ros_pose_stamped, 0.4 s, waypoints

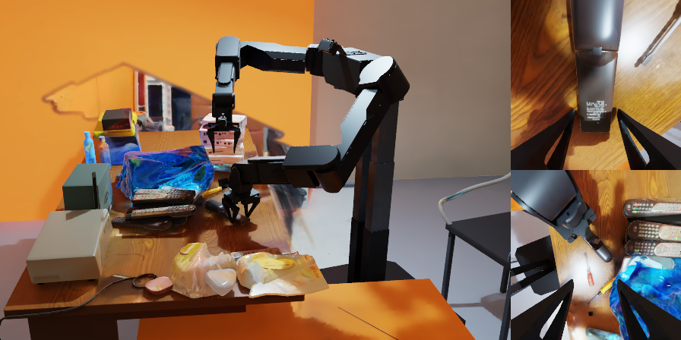R 451 -42 208, 11 29 -95, 93 -36 0, 64. L 443 90 18, 5 -12 -99, -92 -39 0, 65. Camera 1008 1740 816, -33 -88 -34, -94 35 0
right_pose: {position: {x: 0.4505, y: -0.0418, z: 0.2085}, orientation: {x: -0.813, y: -0.560, z: -0.129, w: 0.091}}
right_gripper: {position: 0.0642}
left_pose: {position: {x: 0.4427, y: 0.0901, z: 0.0177}, orientation: {x: 0.833, y: -0.549, z: 0.053, w: 0.037}}
left_gripper: {position: 0.0649}

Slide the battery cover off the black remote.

right_pose: {position: {x: 0.4506, y: -0.0421, z: 0.2082}, orientation: {x: -0.814, y: -0.560, z: -0.129, w: 0.091}}
right_gripper: {position: 0.0656}
left_pose: {position: {x: 0.4434, y: 0.0883, z: 0.0184}, orientation: {x: 0.831, y: -0.552, z: 0.058, w: 0.037}}
left_gripper: {position: 0.0661}
